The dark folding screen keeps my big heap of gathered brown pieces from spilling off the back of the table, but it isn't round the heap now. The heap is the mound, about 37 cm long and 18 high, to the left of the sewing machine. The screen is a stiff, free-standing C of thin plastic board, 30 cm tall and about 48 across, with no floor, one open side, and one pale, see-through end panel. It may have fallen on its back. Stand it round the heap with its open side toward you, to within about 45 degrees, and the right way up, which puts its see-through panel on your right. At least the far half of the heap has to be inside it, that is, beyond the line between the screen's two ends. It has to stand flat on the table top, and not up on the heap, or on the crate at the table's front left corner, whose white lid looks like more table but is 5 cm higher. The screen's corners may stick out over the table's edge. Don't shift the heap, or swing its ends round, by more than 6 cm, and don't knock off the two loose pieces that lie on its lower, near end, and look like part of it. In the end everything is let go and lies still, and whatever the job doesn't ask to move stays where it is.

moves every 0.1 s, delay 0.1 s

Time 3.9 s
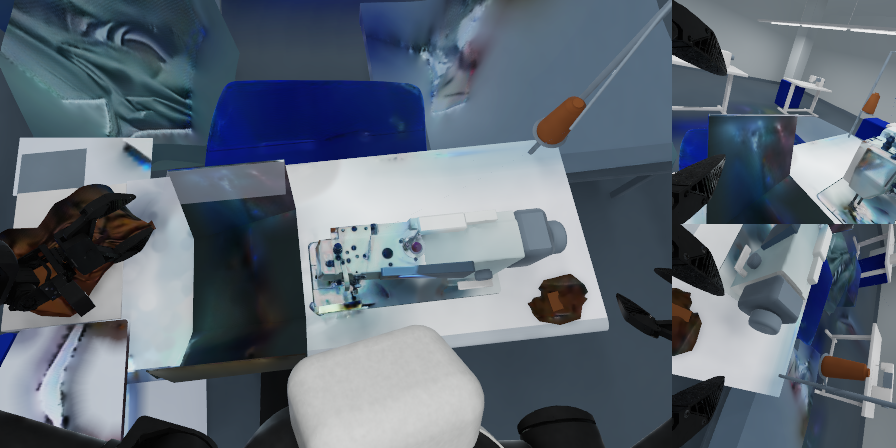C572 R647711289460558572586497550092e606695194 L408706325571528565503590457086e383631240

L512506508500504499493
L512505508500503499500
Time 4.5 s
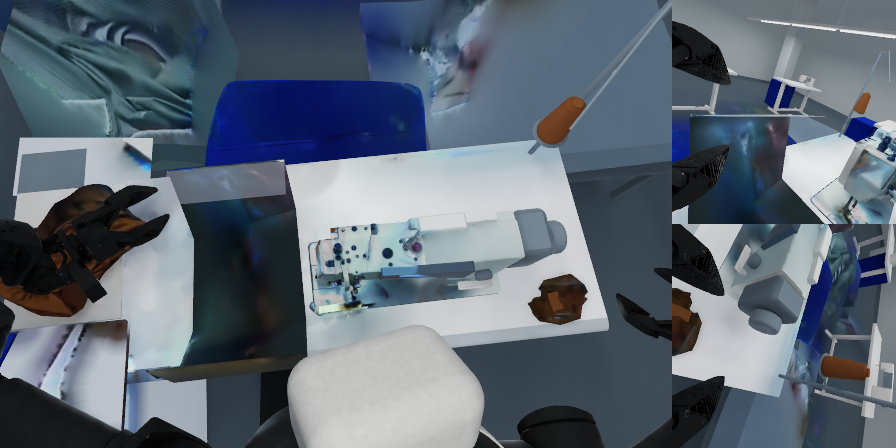C572 R647711289460558572586497550092e606695194 L414708330576526560503590457066e388635250

L511505507499503499494
L510504507500503499500
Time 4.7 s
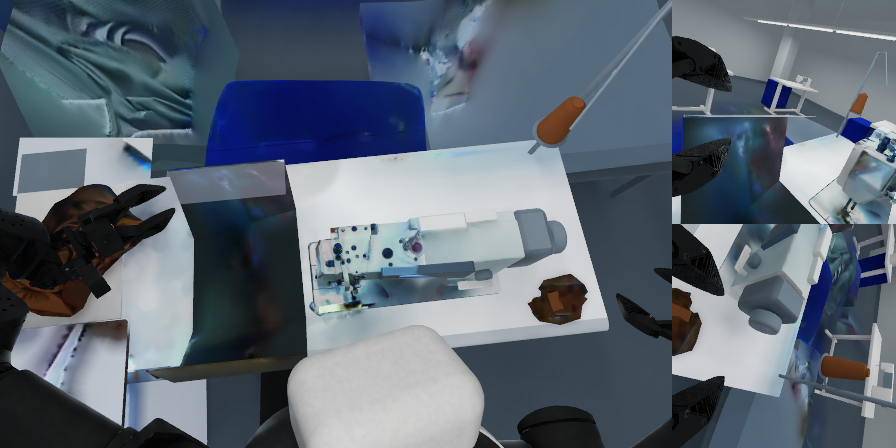C572 R647711289460558572586497550092e606695194 L417709331577526559503590457056e390637253

L509504506
L507504505500502499500
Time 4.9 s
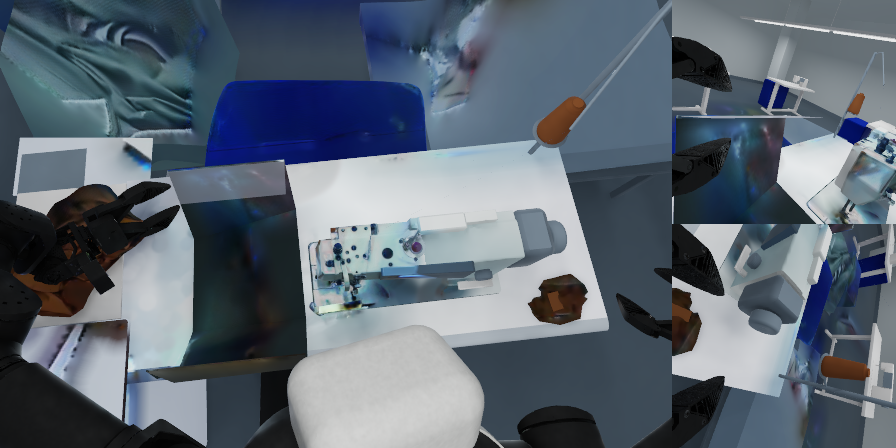C572 R647711289460558572586497550092e606695194 L419709333578525557503590457056e392638255

L506503505500502499481
L506505504499502500481
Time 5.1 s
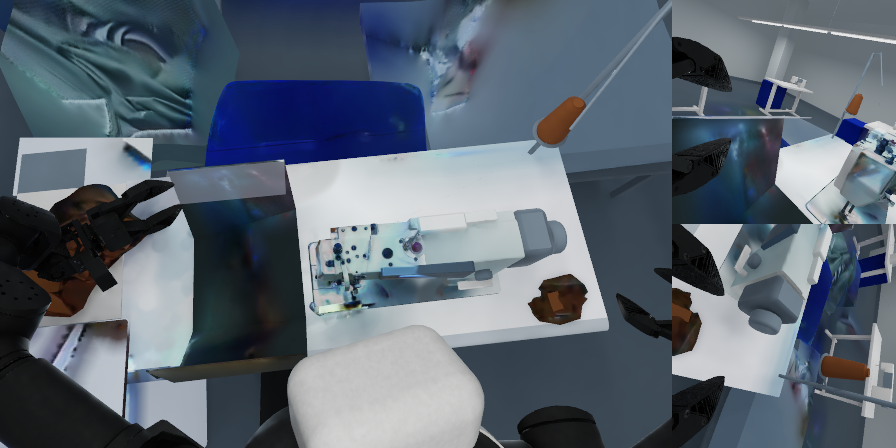C572 R647711289460558572586497550092e606695194 L420710334579524556503590457054e393640257

L506503504499502500486
L505502504500501499495
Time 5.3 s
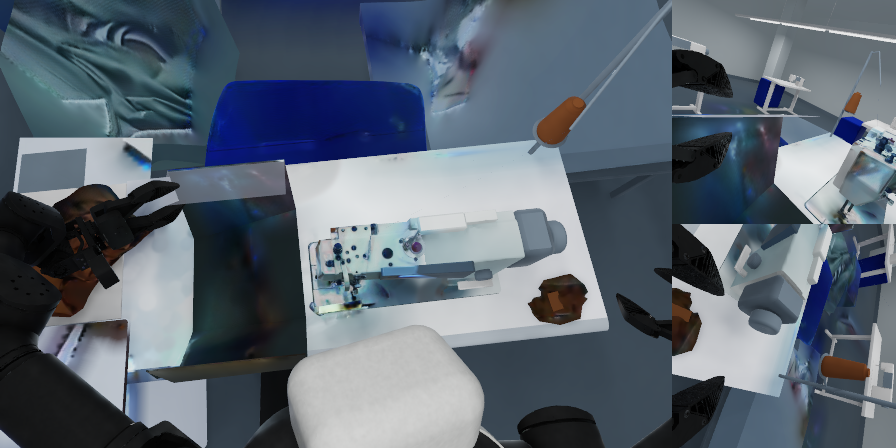C572 R647711289460558572586497550092e606695194 L421711334580524555502590457040e395641259

L505503504
L504503502500501500500
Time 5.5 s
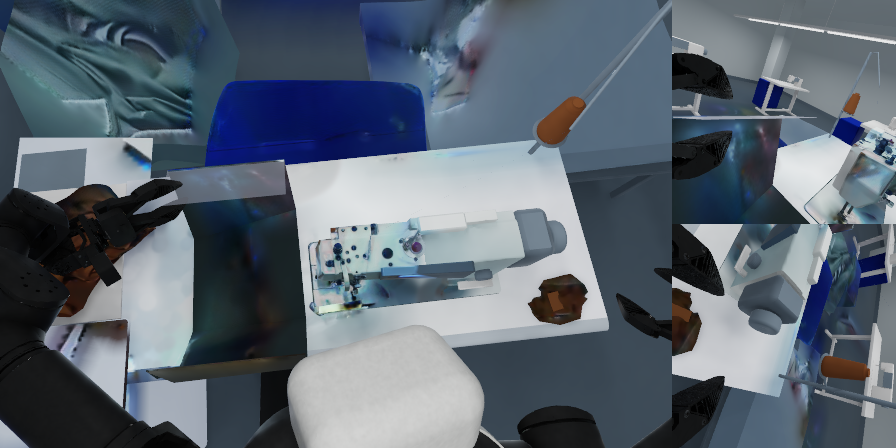C572 R647711289460558572586497550092e606695194 L422711335580524555503590457038e396643260

L504502502
L504501502500501499500
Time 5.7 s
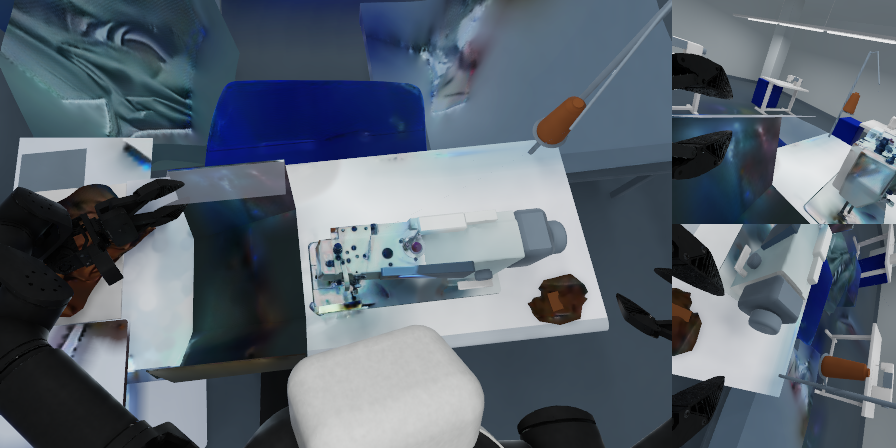C572 R647711289460558572586497550092e606695194 L423711336581523554502590457038e397643261

L503502502e508508508
L503503502499502500500
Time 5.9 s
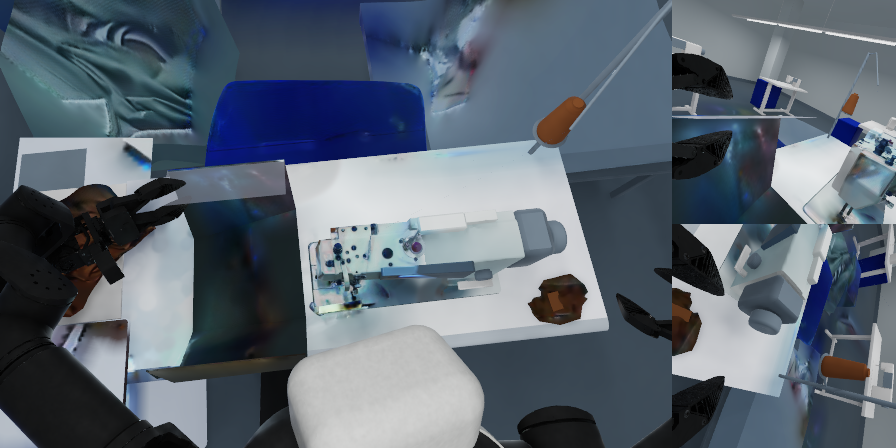C572 R647711289460558572586497550092e606695194 L424711337581522554503591458038e398644262

L503504501
L502504502
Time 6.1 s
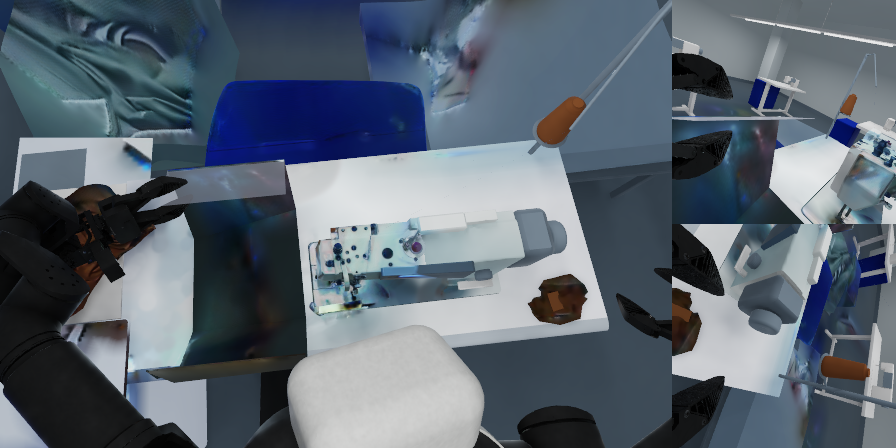C572 R647711289460558572586497550092e606695194 L425711337582523553503590457038e399646263

L503502501
L503503501500501500500
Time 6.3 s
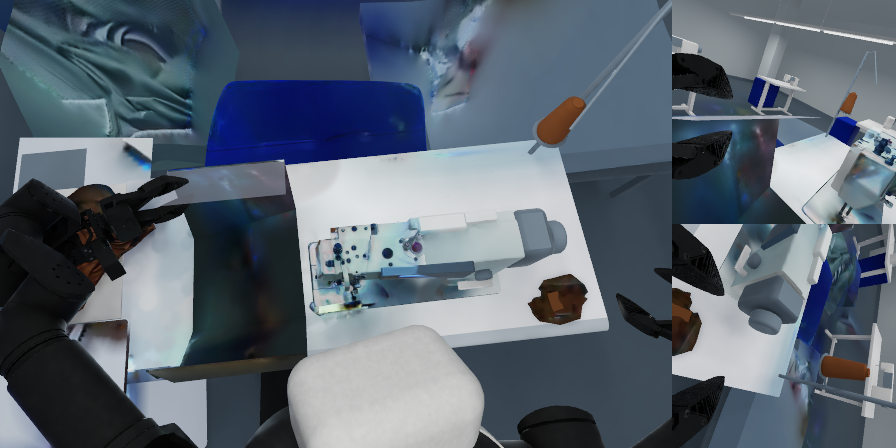C572 R647711289460558572586497550092e606695194 L425712337582523553502590457038e400646264

L502501502e506510503
L503502502
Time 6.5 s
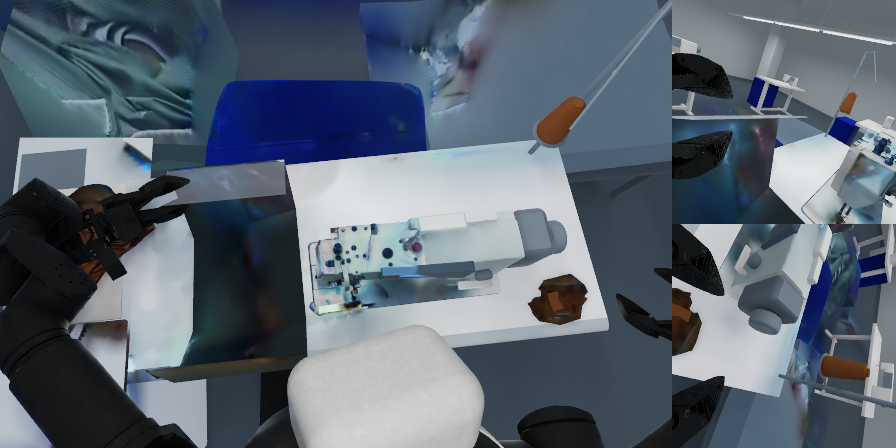C572 R647711289460558572586497550092e606695194 L426712338582523552502590457038e401647264

L503502502500501499500
L503501502e507512503
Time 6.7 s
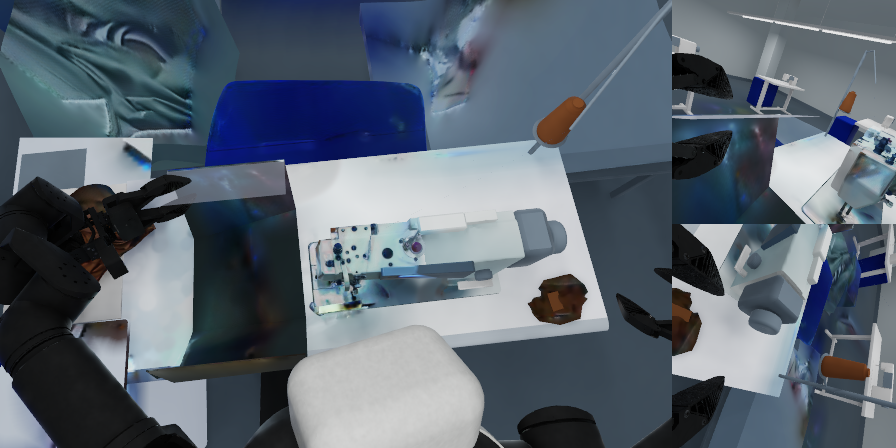C572 R647711289460558572586497550092e606695194 L426712338582523552502590457038e402648265

L503503501499501500462
L500501500500500500462
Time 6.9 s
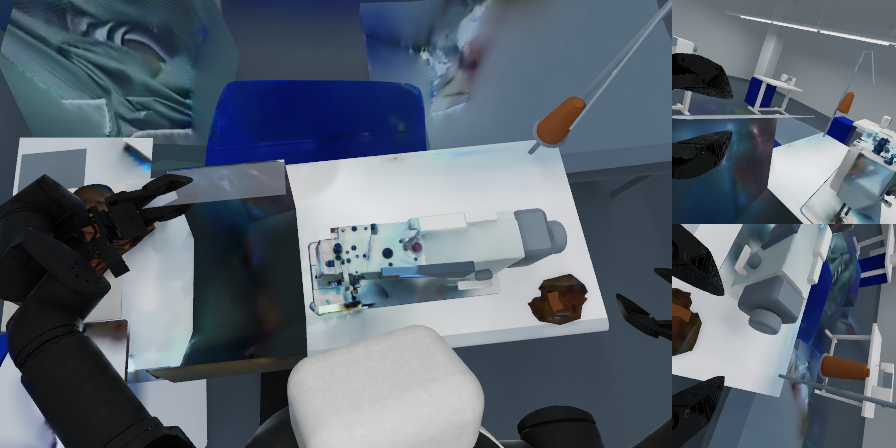C572 R647711289460558572586497550092e606695194 L427712338583522551502590457033e403651266

L500501500500500500472
L500501499500500500492
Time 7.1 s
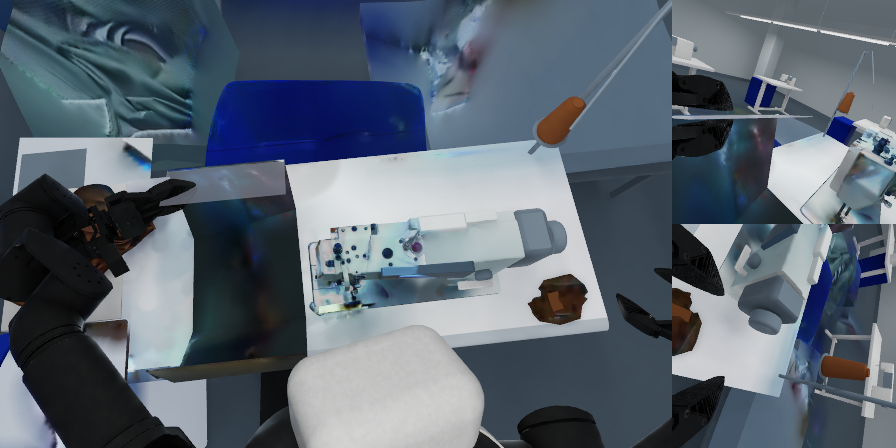C572 R647711289460558572586497550092e606695194 L427712339583522551502590457006e403651266

hold
hold
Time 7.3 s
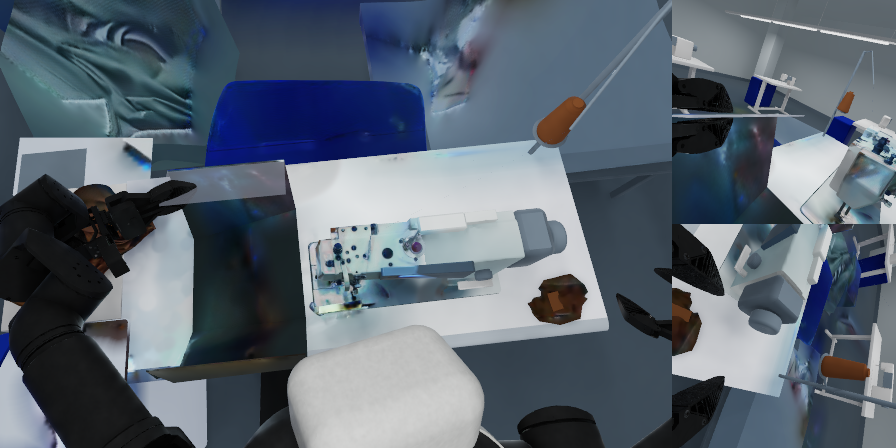C572 R647711289460558572586497550092e606695194 L427713338583522551502590457004e403651266

hold
hold
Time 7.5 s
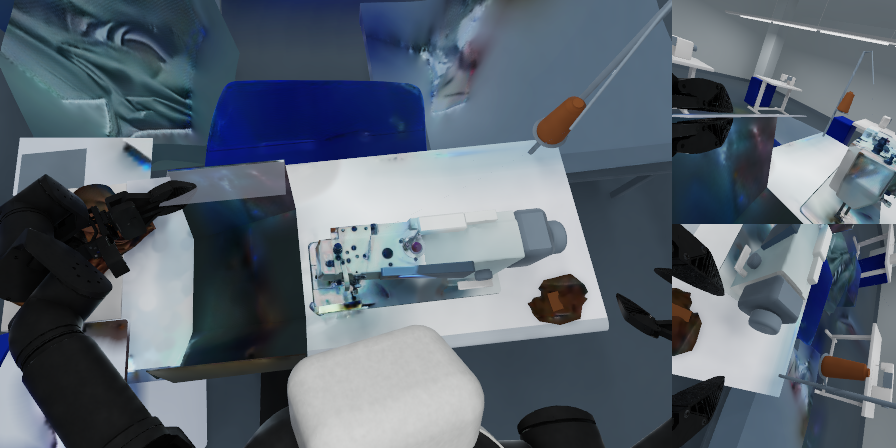C572 R647711289460558572586497550092e606695194 L427713338583522551502590457004e403651266

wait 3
L503491499502504502498
L507483497503507505498
L511475498505509506498e492465500
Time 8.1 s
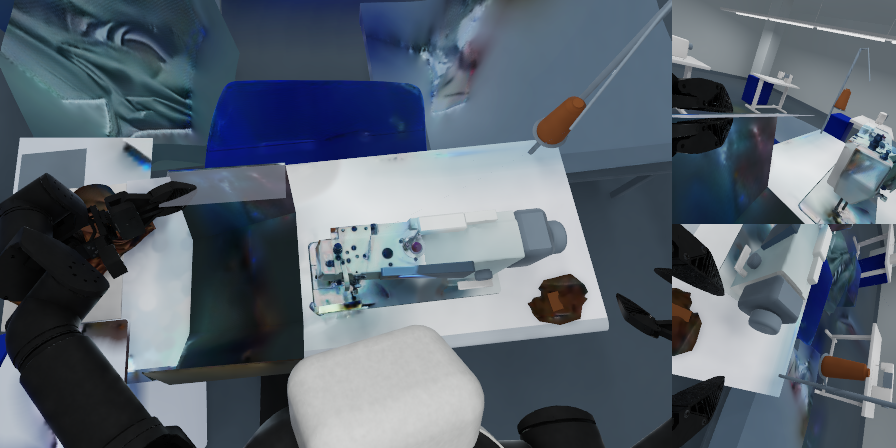C572 R647711289460558572586497550092e606695194 L428712337584524548498590457004e402648266

L511470497506510505497
L512471496507511505497
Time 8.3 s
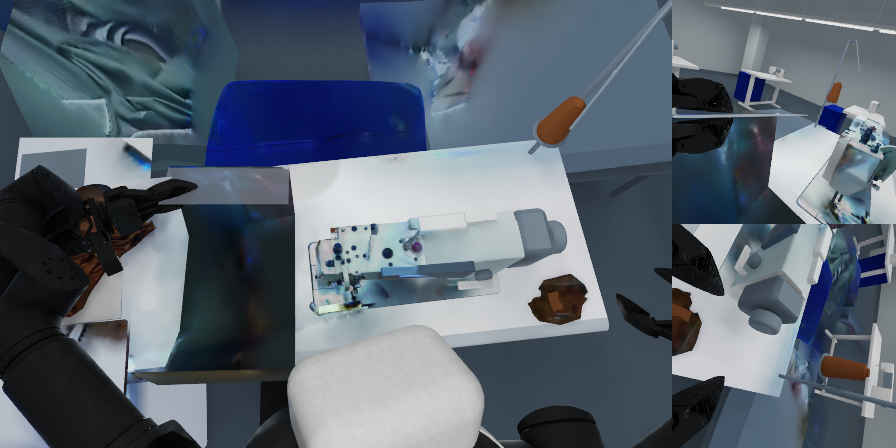C572 R647711289460558572586497550092e606695194 L430707336586527543491592461004e401641265

L512472496507511505498
L513471496507511505498
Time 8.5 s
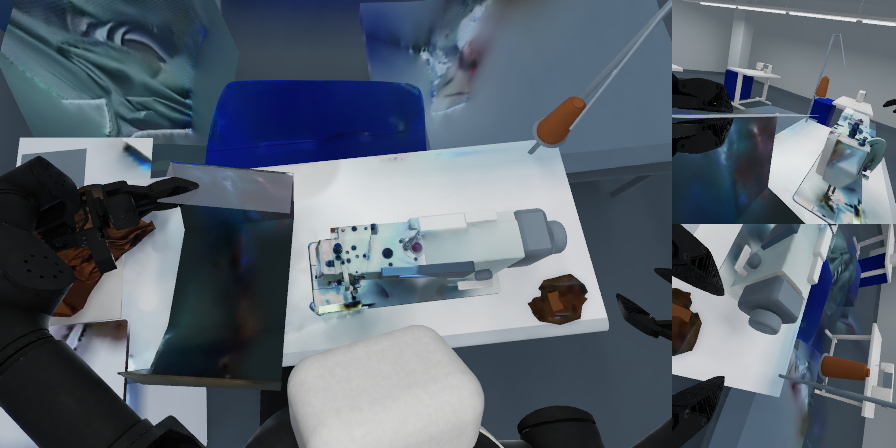C572 R647711289460558572586497550092e606695194 L432703334588529537484592465004e400635265

L513471496507511506498
L513468494508512507498
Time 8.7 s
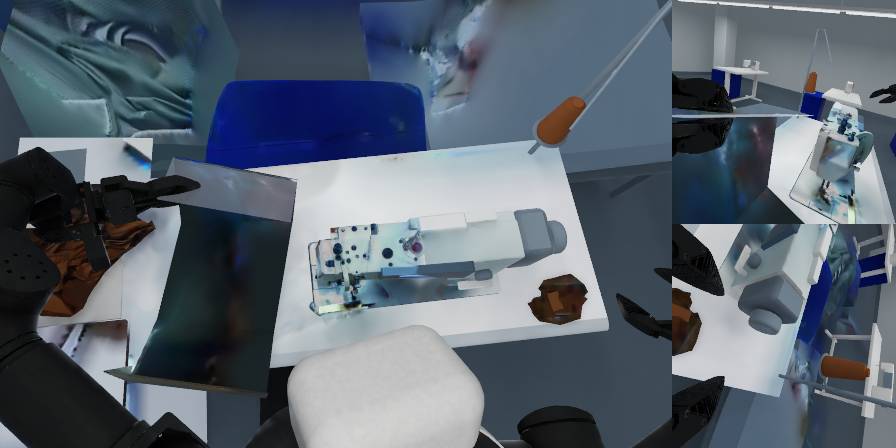C572 R647711289460558572586497550092e606695194 L434698333590532530477593471004e399630265

L514464492509513507498
L514458491510514507498
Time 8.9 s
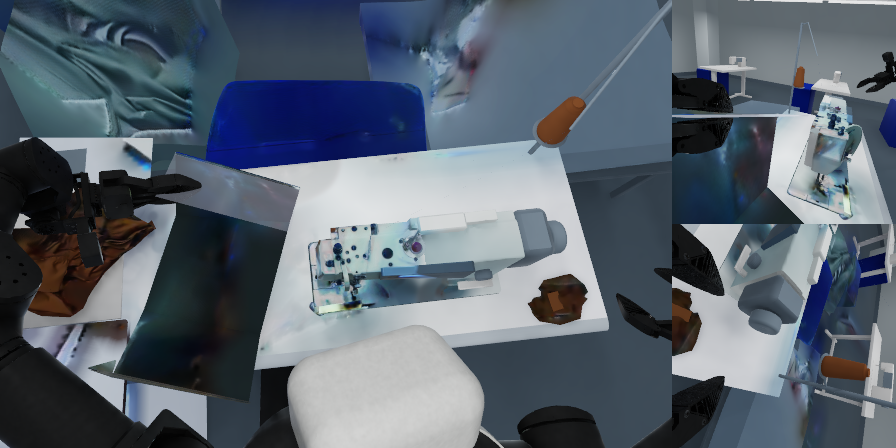C572 R647711289460558572586497550092e606695194 L436693330590536524469592478004e399624263

L514454489509514508498
L511453489509513509498
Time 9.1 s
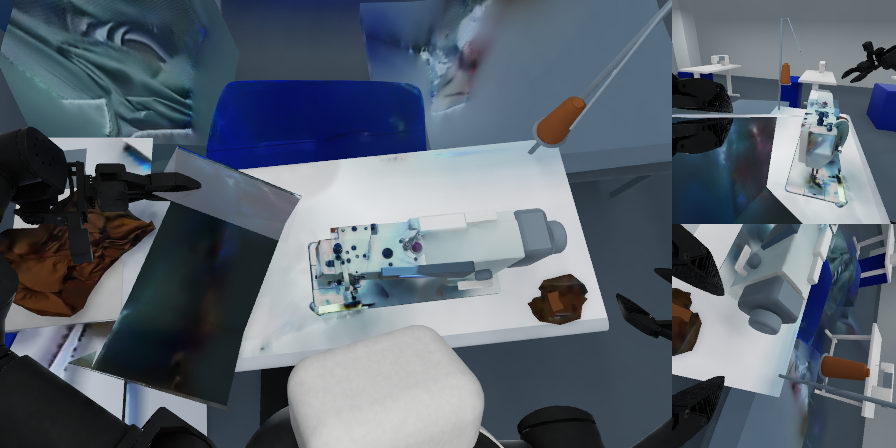C572 R647711289460558572586497550092e606695194 L438686328590541517461591487004e398617261

L507453487509512509498
L502457488510512510498
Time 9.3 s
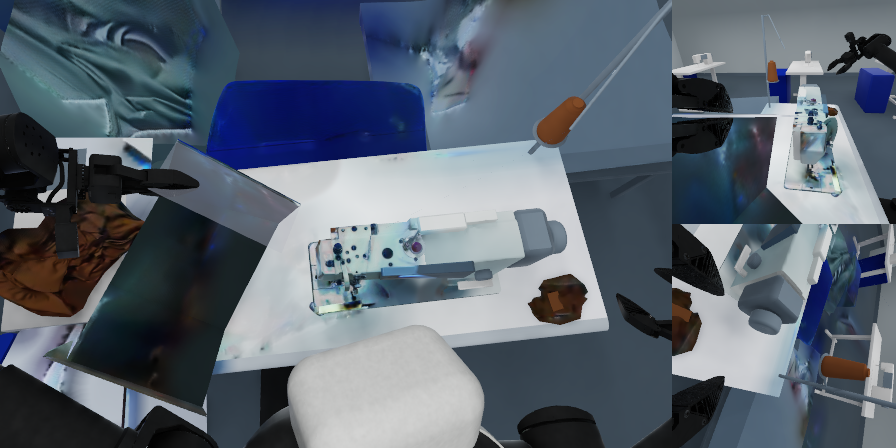C572 R647711289460558572586497550092e606695194 L439678325588547511454588496004e398611258

L499461488510511511498e505467483
L497465489510510511498e505469482
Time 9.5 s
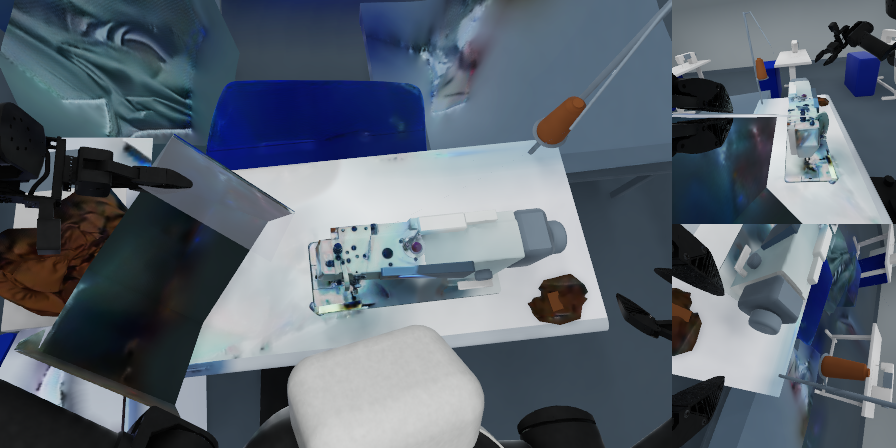C572 R647711289460558572586497550092e606695194 L439671322585553507447584506004e398605254

L494469489510510513498
L492472489510510513498
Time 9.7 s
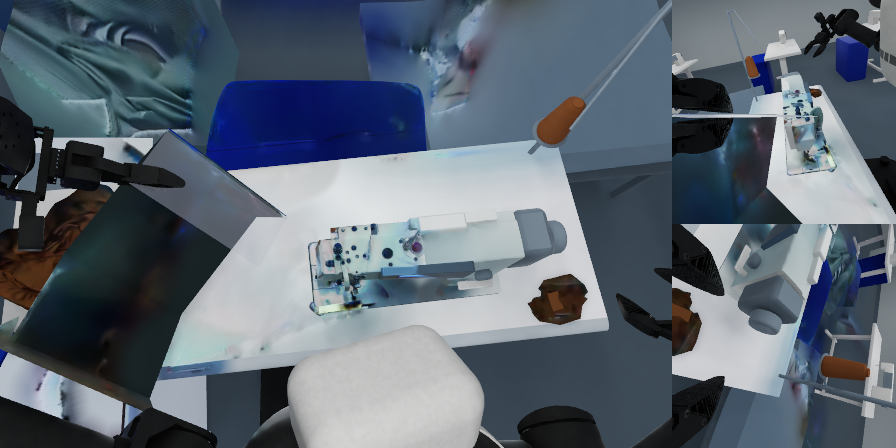C572 R647711289460558572586497550092e606695194 L437665320580560505440579515004e399599250

L492471489510510512498
L491473488510510512498
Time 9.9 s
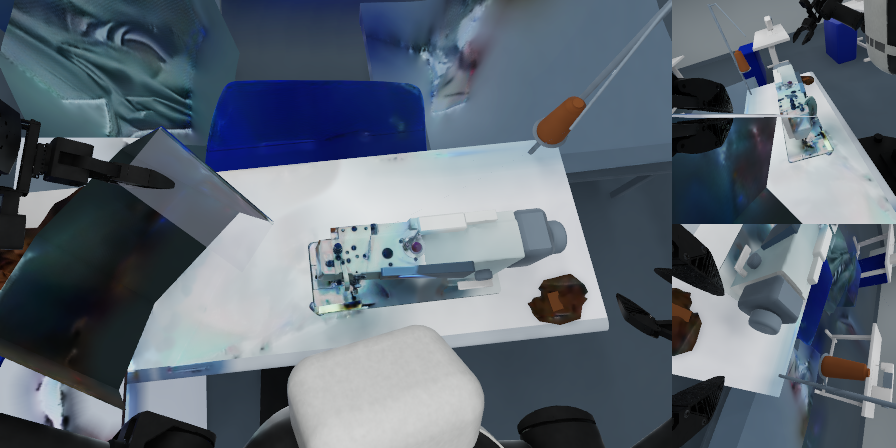C572 R647711289460558572586497550092e606695194 L435661317574567504434571525004e399595246

L491474488511510512498
L489475488511510512498
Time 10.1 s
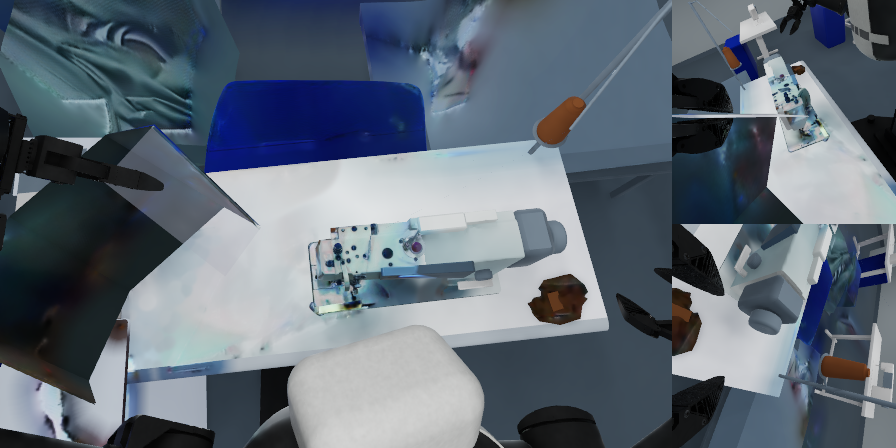C572 R647711289460558572586497550092e606695194 L432656315568573503430563534004e399591242

L488476488511510512498
L485480489511510511498
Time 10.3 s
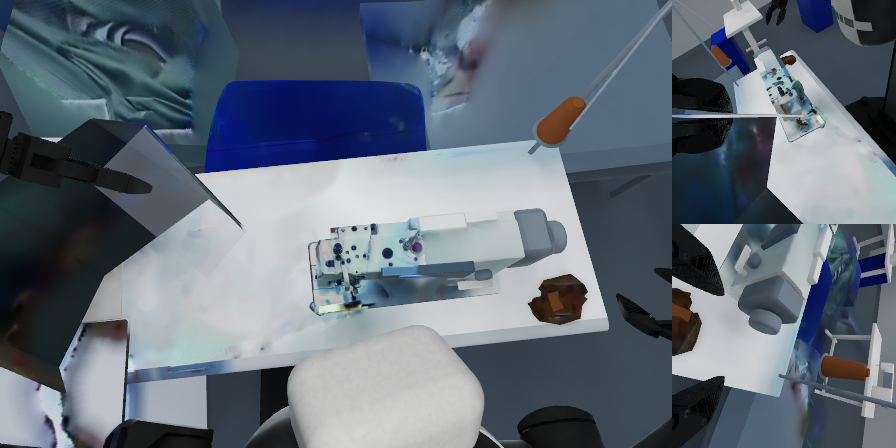C572 R647711289460558572586497550092e606695194 L429652312562579505428554543004e398589236

L484483490512511511498
L489490494508507507498
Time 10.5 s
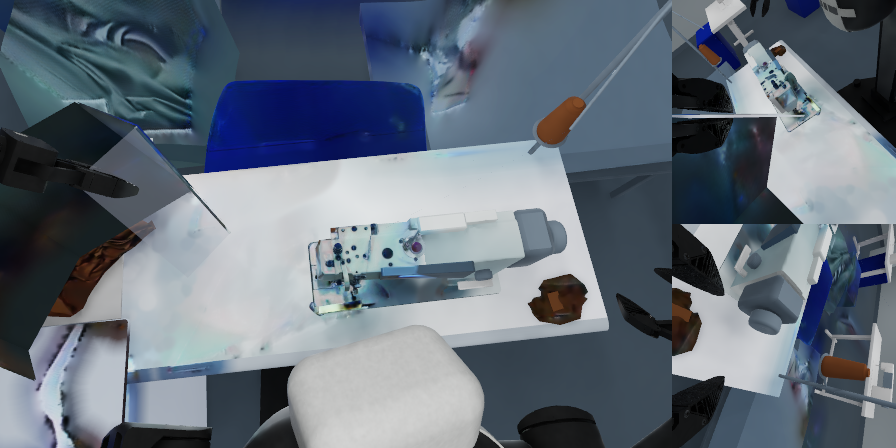C572 R647711289460558572586497550092e606695194 L426649310555583507428544553004e398587232

L496493497504504503498
L498497498502502501498
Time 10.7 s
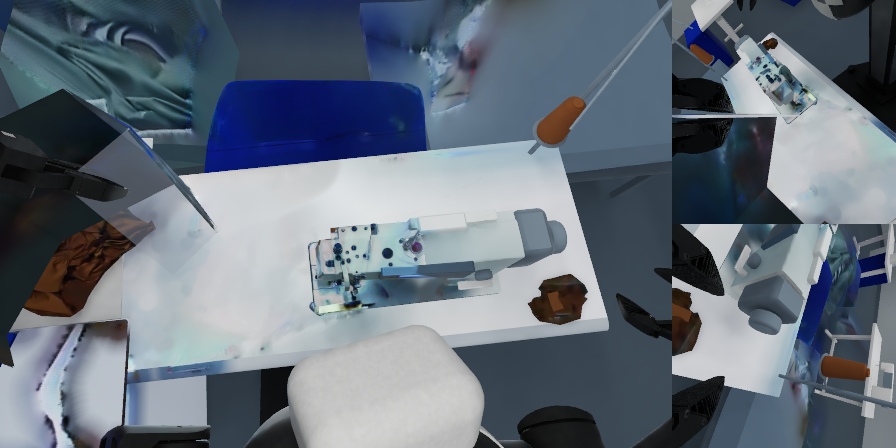C572 R647711289460558572586497550092e606695194 L424647309552585508428539558004e397587228

L496497500503502502498
L497497500503502502498e502496494
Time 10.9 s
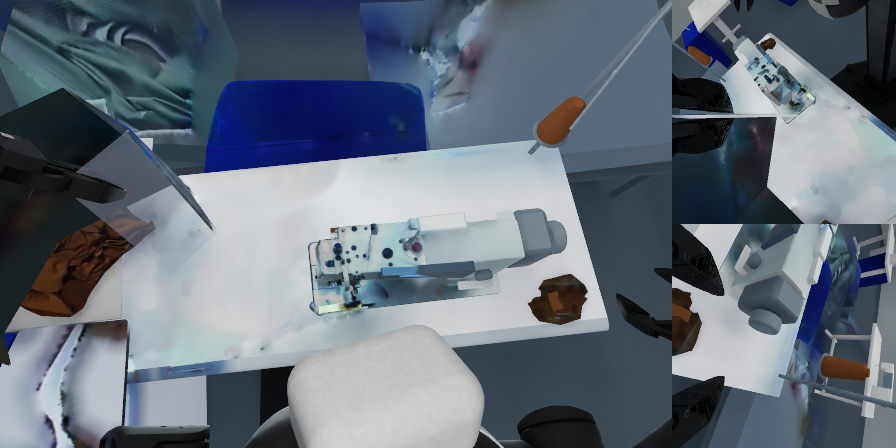C572 R647711289460558572586497550092e606695194 L423647309552585508429537559004e396587227

L497497500503502502498e503495494
L496497499502501503498
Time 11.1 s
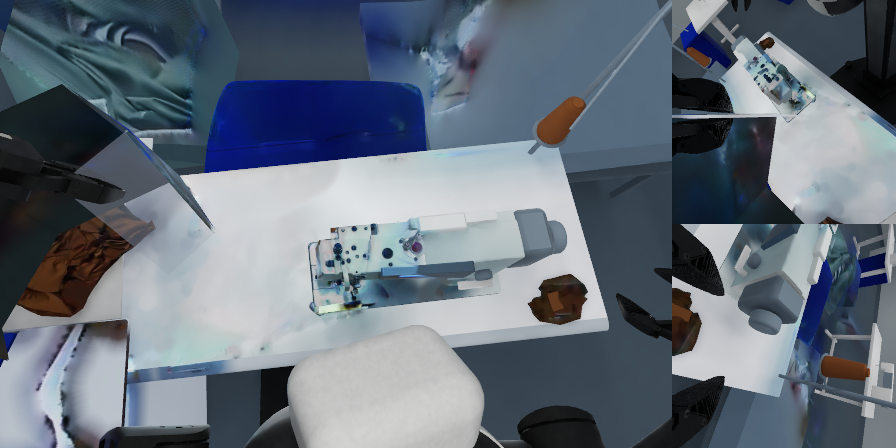C572 R647711289460558572586497550092e606695194 L423646309551585509429536561004e396587226

L496497500
L498497501
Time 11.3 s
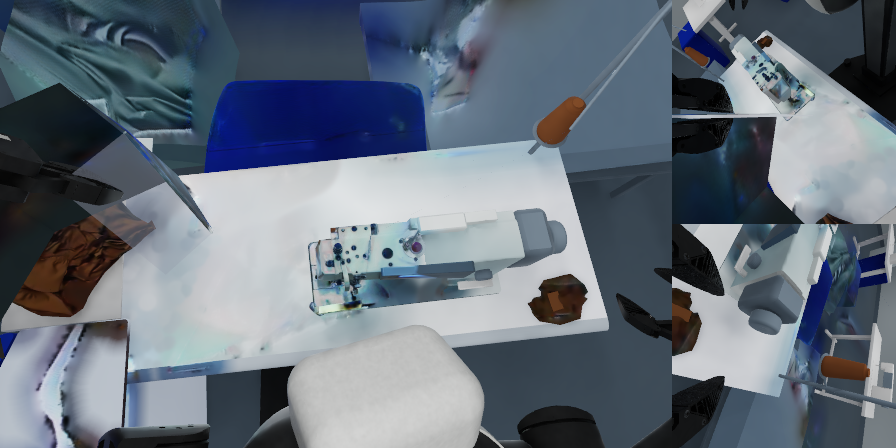C572 R647711289460558572586497550092e606695194 L422646308550586510429534562004e397586225

L499498501
L499498501
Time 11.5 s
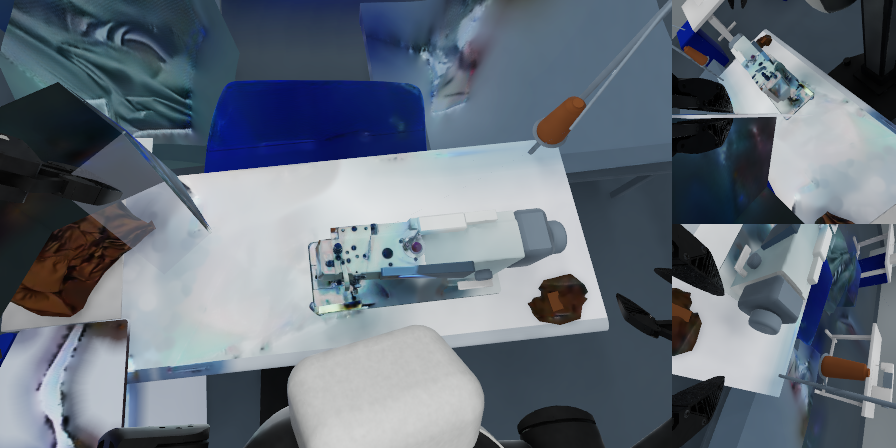C572 R647711289460558572586497550092e606695194 L422646308550586510429534562004e397586225

L499498501
L499498501
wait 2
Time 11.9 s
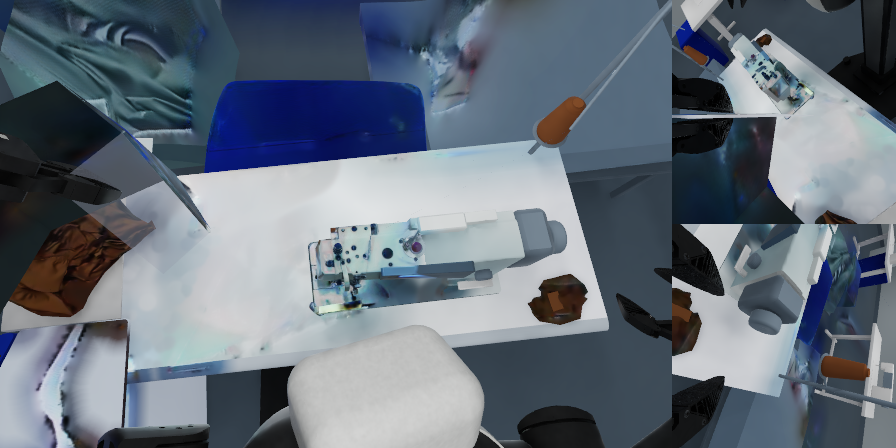C572 R647711289460558572586497550092e606695194 L422646308549586510429534562004e397586225

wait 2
L499500501501501500498e499501500
L496502502502502500498e499501499
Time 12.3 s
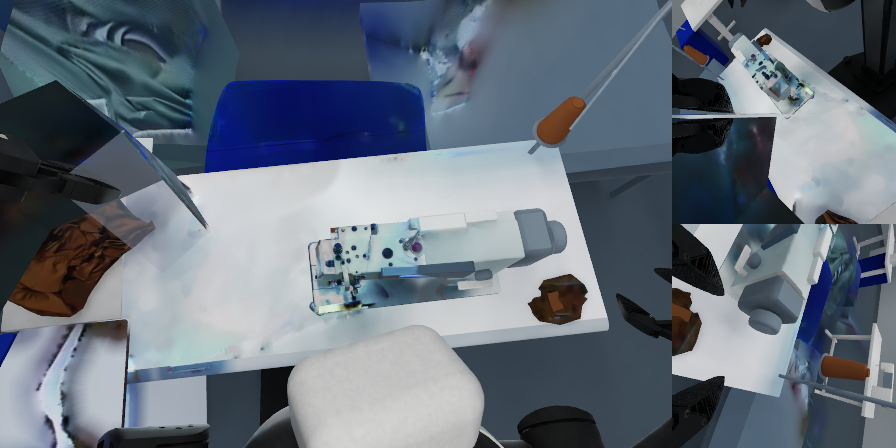C572 R647711289460558572586497550092e606695194 L422646308549586510429533562004e397586225

L492505505503503501498e499501499
L487508506504504501498e499501499
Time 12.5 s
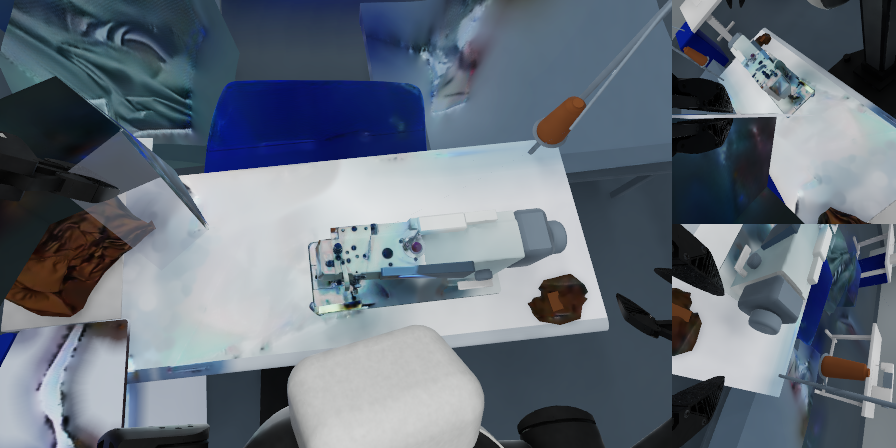C572 R647711289460558572586497550092e606695194 L421646309549586511430532564004e397586225

L483509508505505502498e498501498
L479511507506505503498e498502497
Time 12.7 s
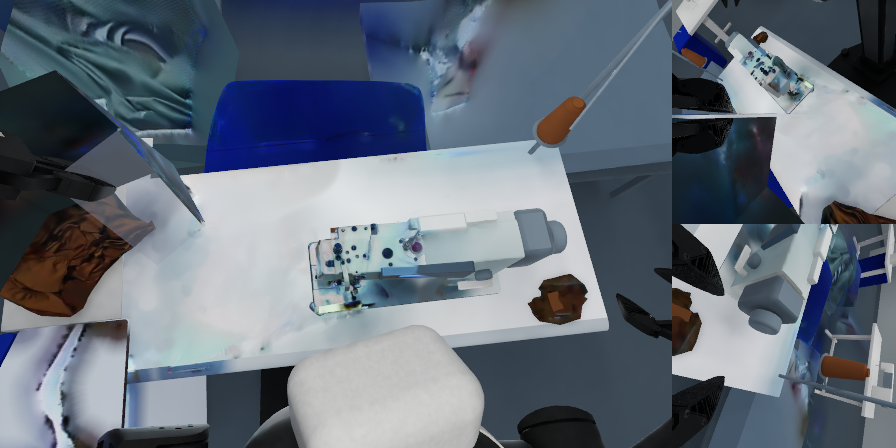C572 R647711289460558572586497550092e606695194 L418648311549586512432529568004e396586225

L476512507507506503498e498502496
L475513504507508503498e498502495
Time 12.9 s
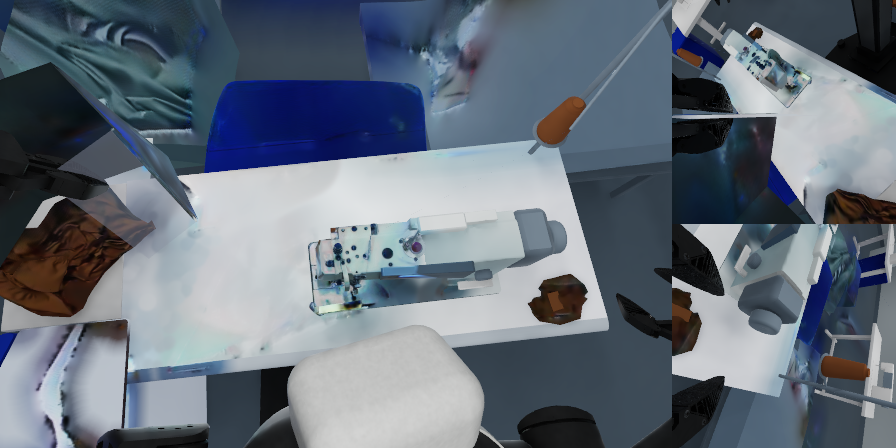C572 R647711289460558572586497550092e606695194 L414650313548587514435524572004e396586224

L473515501506509504498e498502495
L473515498506510504498e498502495
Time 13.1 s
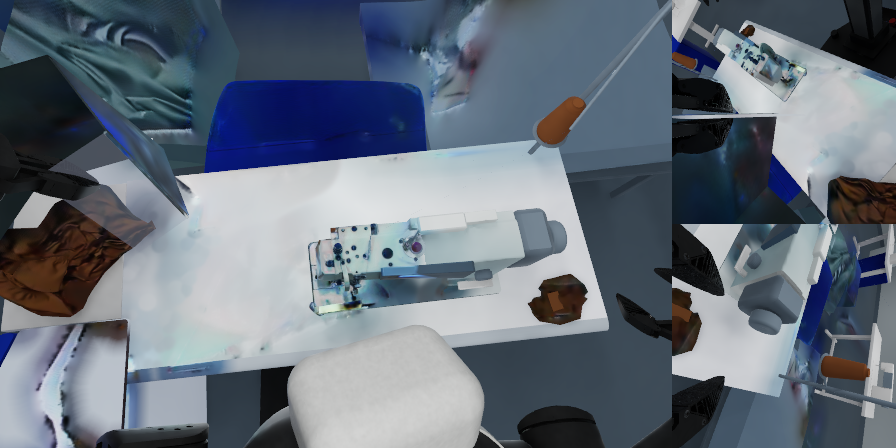C572 R647711289460558572586497550092e606695194 L409652314547587516439519577004e396587223

L473516495506510504497e498502494
L474516491506511504497e498502493
